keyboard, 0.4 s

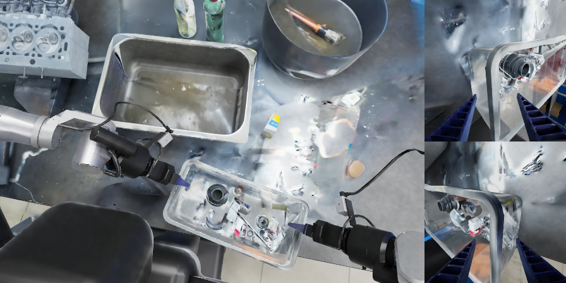R 235 763 -64, -56 79 24, 75 61 -25, 65. L -108 763 65, 61 76 -20, 71 -64 -29, 66. Camera 874, -2 97 24, 100 2 0

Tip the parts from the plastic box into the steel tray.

R> a5 f19 w2 i1 j1 L> d4 f18 s1 x1
